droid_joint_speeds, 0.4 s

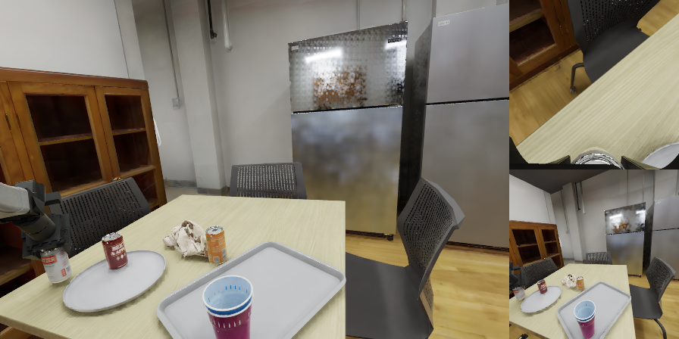R joints 41 142 117 -18 0 0, 471 404 86, 55 47 -69, 65 -76 0, 55. Camera -31 -349 452, 94 24 -23, 23 -97 -8

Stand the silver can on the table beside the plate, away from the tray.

[0.00, 0.02, -0.04, 0.06, 0.00, 0.00, 0.39]
